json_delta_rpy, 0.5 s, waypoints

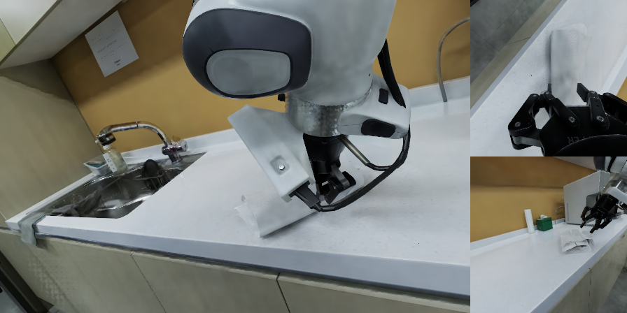R 537 -21 67, 39 41 -83, 56 60 57, 54. Camera 159 -190 291, 75 59 -31, 49 -80 -35

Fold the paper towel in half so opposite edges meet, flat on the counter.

{"arm": {"position": {"x": -22.9, "y": -14.1, "z": 97.1}, "rotation": {"roll": -12.3, "pitch": 11.8, "yaw": -1.2}, "grip": 1.00}}
